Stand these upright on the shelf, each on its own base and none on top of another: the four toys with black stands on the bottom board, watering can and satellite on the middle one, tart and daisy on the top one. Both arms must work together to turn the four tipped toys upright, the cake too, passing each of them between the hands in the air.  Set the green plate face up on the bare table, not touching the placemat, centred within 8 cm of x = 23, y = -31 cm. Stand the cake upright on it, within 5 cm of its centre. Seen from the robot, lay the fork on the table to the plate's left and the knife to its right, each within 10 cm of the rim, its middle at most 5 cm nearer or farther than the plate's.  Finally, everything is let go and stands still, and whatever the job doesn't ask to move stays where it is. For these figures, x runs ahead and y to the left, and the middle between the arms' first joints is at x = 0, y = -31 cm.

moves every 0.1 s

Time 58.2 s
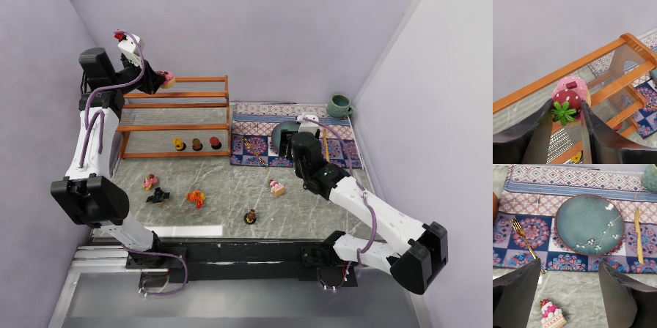C559 R544650371502529596600493500068 L433615411550516585586504449031

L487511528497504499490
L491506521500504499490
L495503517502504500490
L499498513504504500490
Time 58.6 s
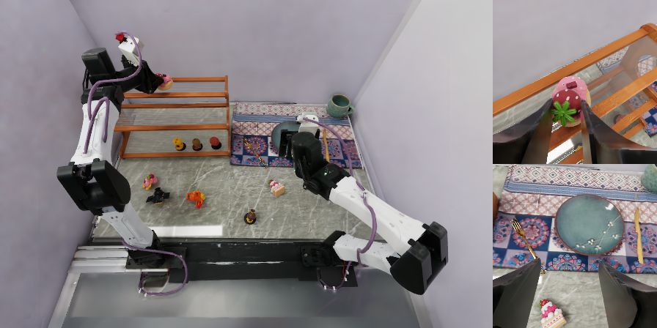C559 R544650371502529596600493500068 L427624419550522584586499449031

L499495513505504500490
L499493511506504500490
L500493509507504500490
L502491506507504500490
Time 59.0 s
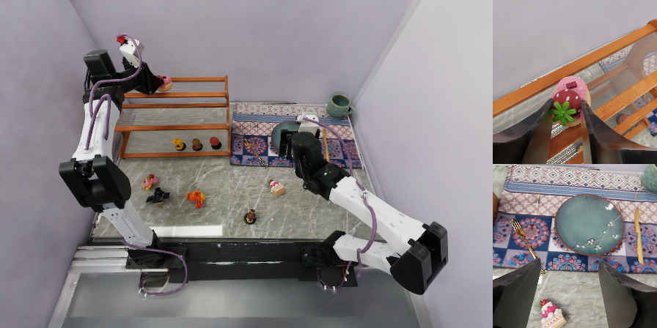C559 R544650371502529596600493500068 L426626421550523583586498449031

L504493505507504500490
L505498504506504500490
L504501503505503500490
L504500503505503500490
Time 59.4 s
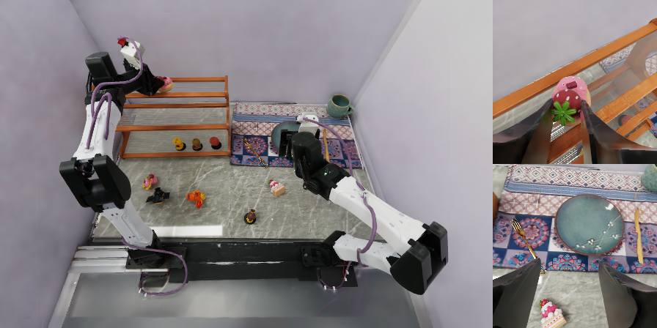C559 R544650371502529596600493500068 L426628422551522583586499448031

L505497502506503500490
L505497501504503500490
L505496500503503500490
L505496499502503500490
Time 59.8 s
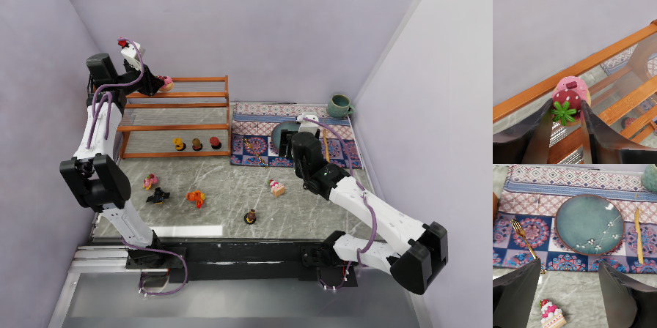C559 R544650371502529596600493500068 L426628423551520584585501448031

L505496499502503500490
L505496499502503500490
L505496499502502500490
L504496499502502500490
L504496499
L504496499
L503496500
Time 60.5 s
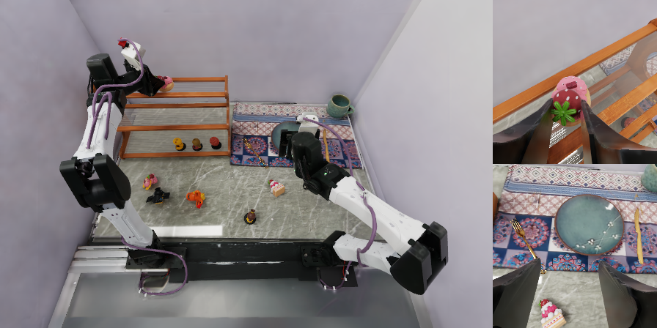C559 R544650371502529596600493500068 L426628422552519583585501447031

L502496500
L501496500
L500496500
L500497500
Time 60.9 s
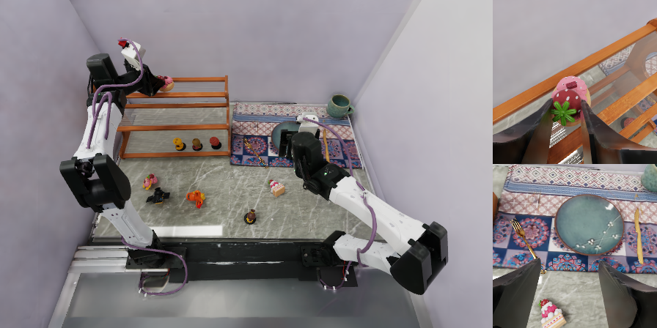C559 R544650371502529596600493500068 L427628422553519583584501446031

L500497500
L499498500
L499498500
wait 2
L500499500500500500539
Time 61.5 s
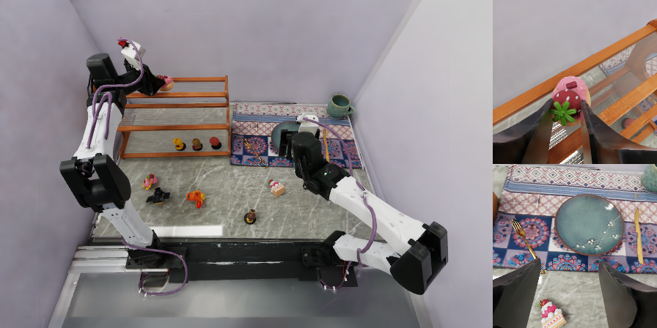C559 R544650371502529596600493500068 L427628423553518583584502446032

L500499500500500500539
L500499500500500500536
hold
hold
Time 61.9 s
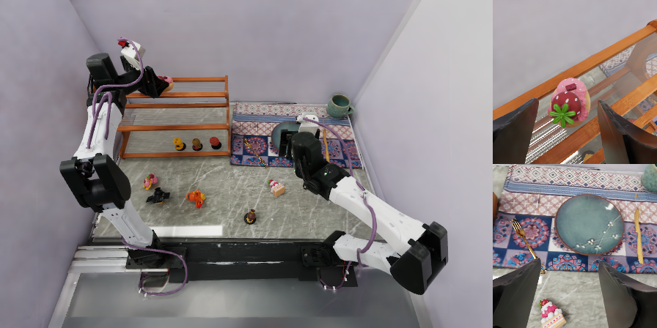C559 R544650371502529596600493500068 L427628423553518583584502446069

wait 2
L499496498
L497493496
L494488490
L492482484
L486478475
L480475468
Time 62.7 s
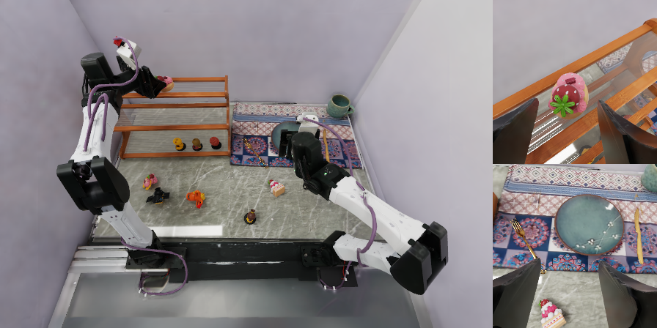C559 R544650371502529596600493500068 L424624419552518583585501447069

L484482462
L490493459498502500500
L506514460494502499500
L517529464491503497500
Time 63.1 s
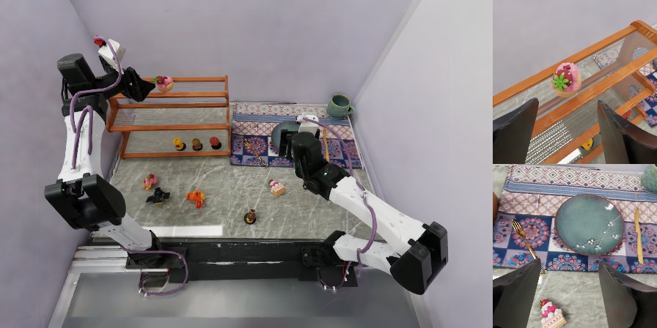C559 R544650371502529596600493500068 L421618406552516584585504447069

L523538467490502497500
L525537470491502497500
L528532471493501497500
L526529472494500498500
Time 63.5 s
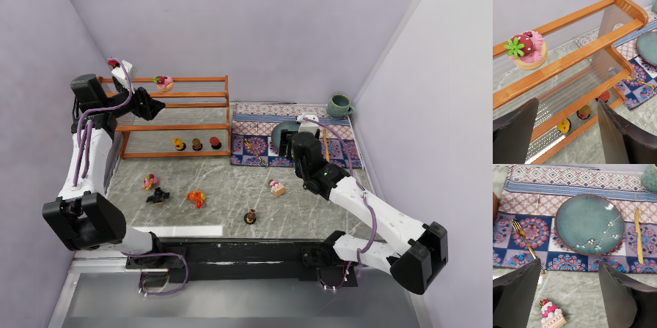C559 R544650371502529596600493500068 L430628395555522581583497444069

L517521481495499498500
L516521483495498498487
L517525482494498497487
L522533476492498497491
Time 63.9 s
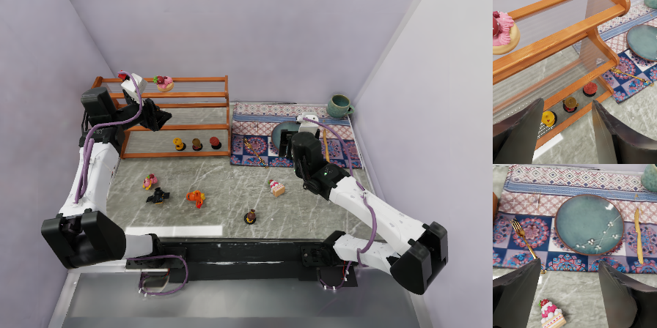C559 R544650371502529596600493500068 L436633387556524579582495444057

L518526482493498497500
L517522482494498497500
L517524482494497497500
L522532477492497497500
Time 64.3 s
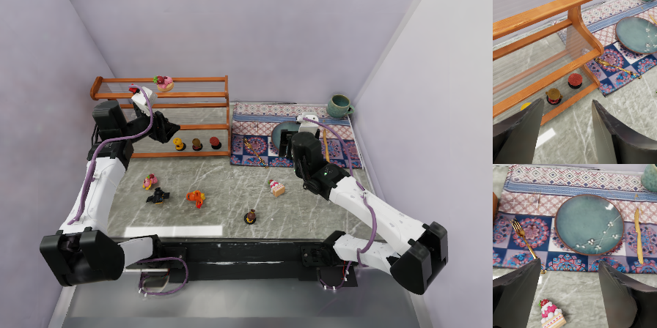C559 R544650371502529596600493500068 L442638381557525578582492443057

L517527482493497497500
L516524483494497497500
L516526483493497497500
L521532477492497497500
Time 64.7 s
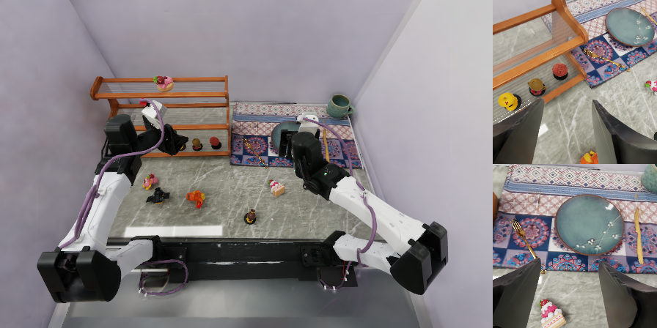C559 R544650371502529596600493500068 L450645372558528577581488443057

L517527482493497497500
L516525483493497497500
L516525483493496497500
L521531478492496497500
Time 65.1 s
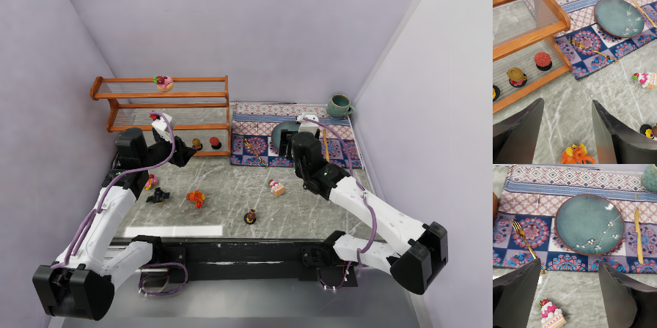C559 R544650371502529596600493500068 L457650364559530575580484443057

L517528482492497498500
L515526484493496498500
L515526484492495498500
L520533478491495498500
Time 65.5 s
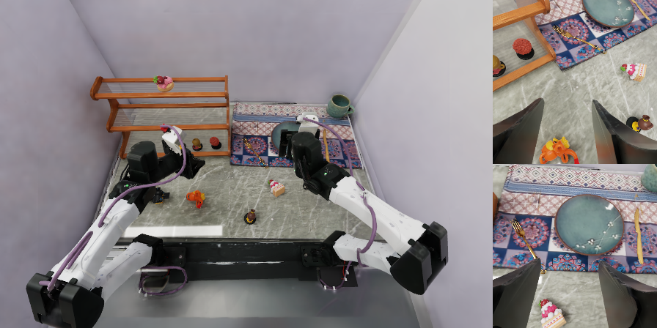C559 R544650371502529596600493500068 L464656356561532572579480442057

L516527482492496498500
L514526484493494498500
L514527485493493498500
L519532479493494498500
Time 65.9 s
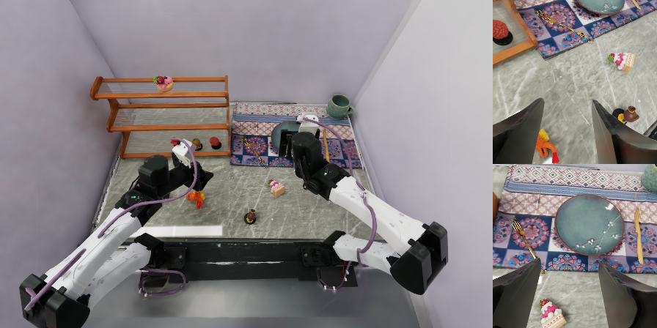C559 R544650371502529596600493500068 L471663347563534570578476442057

L514526485494494499500
L512524488496492499500
L514523488497491499500
L517527484497492499500
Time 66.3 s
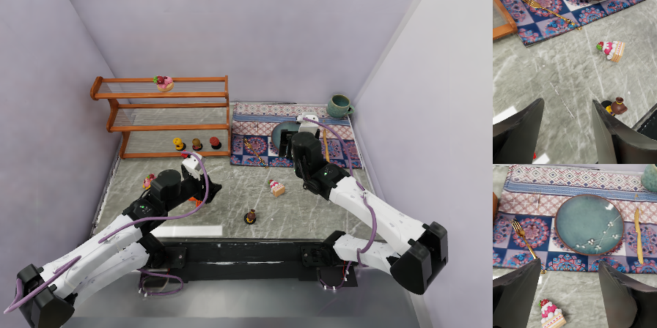C559 R544650371502529596600493500068 L478669339564536568577474442057

L519529480498492500500
L517527483500490500500
L514523488501489500500
L515524488504488501500
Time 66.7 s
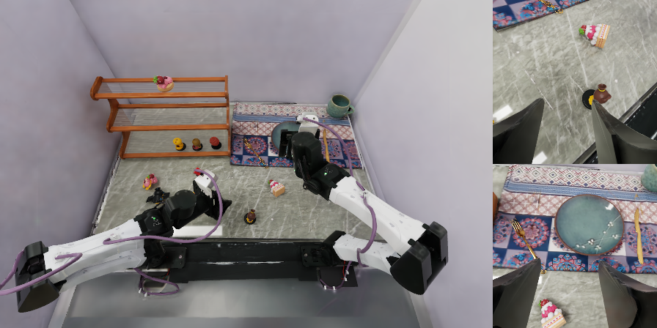C559 R544650371502529596600493500068 L486675329565536567576474440057

L515524489506486501500
L510521494506487501500
L511521492508486502500
L511519493511484501500
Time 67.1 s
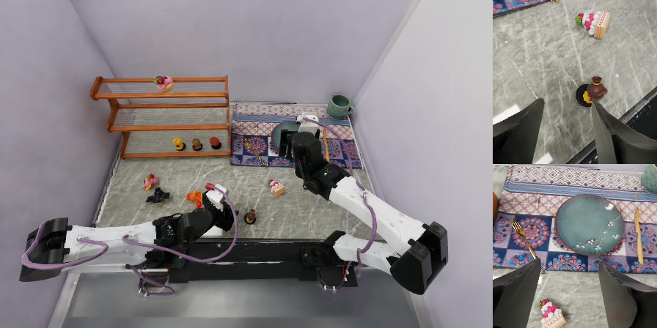C559 R544650371502529596600493500068 L493682323560535571579481442057

L517518486514486501500
L516520485514486502500
L506513496511485500500
L504505499511486497500
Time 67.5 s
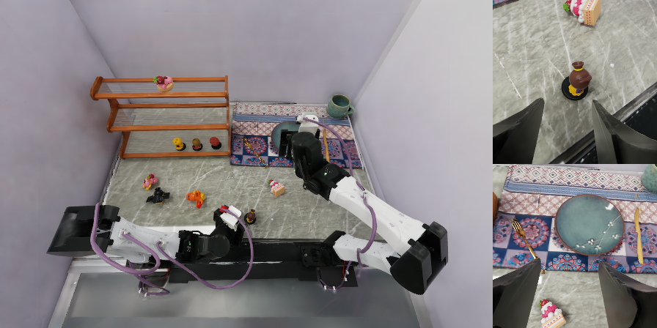C559 R544650371502529596600493500068 L499691315557532576581493442057

L505501500510487496500
L507504497509489497500
L507504495508491499500
L506500498506491498500
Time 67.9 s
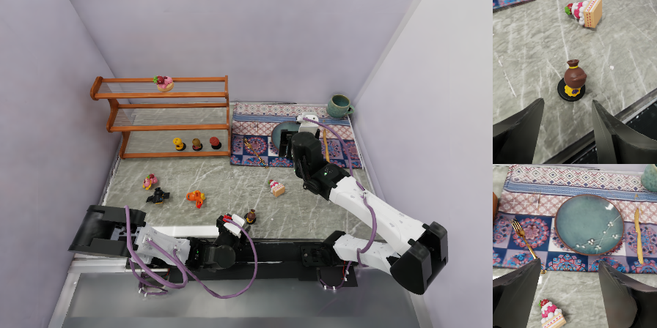C559 R544650371502529596600493500068 L501693313552525581584497446057

L503498501505492498500
L502500501504493499500
L501503501504493500500
L502506498505494501500
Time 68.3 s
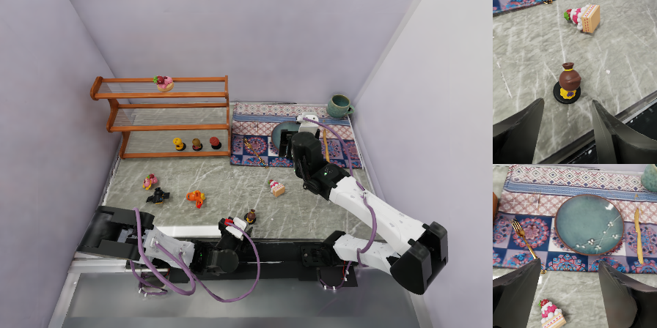C559 R544650371502529596600493500068 L503692312550521584586497449057

L503506497505494502500
L502506498505495502500
L500503501504495501500
L498503503503495501500
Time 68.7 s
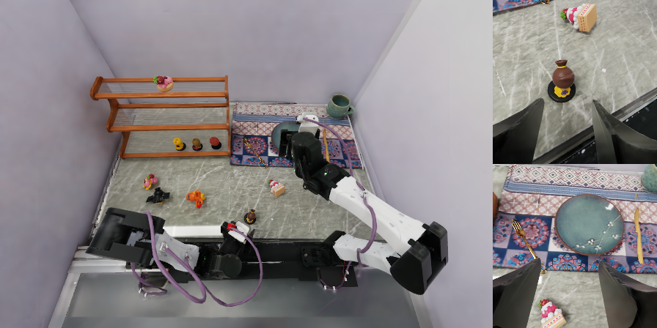C559 R544650371502529596600493500068 L505693310550520584586497450057

L497503503503495502500
L497503503503496503500
L497504503503496503500
L496505503503496503500
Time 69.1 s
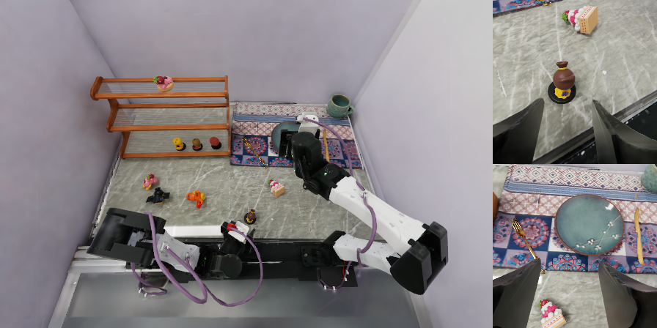C559 R544650371502529596600493500068 L505693311548519585587498451057

L497504502502497503500
L498502501501498502500
hold
hold
